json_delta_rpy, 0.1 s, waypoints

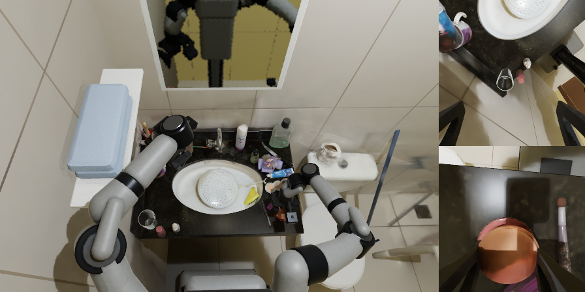R 331 -262 33, -30 -1 -95, -6 100 1, 50. L 402 155 411, 0 -2 -100, -69 -72 1, 89. Camera -4 27 1196, 49 -3 -87, -3 -100 1

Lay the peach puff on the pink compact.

{"right": {"position": {"x": 0.0, "y": 0.0, "z": -8.0}, "rotation": {"roll": -0.3, "pitch": -0.3, "yaw": -0.6}, "grip": 0.50}, "left": {"position": {"x": 0.1, "y": 2.0, "z": 0.0}}}
